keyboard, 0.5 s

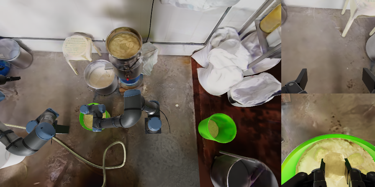R -406 1470 232, 15 99 7, 29 2 -96, 30. L -999 1076 445, -3 88 47, 100 0 5, 88. Camera 1772, 1 96 28, 100 -1 0

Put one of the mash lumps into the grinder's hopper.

R> d31 r91 w61 i2 q1 j3 x1
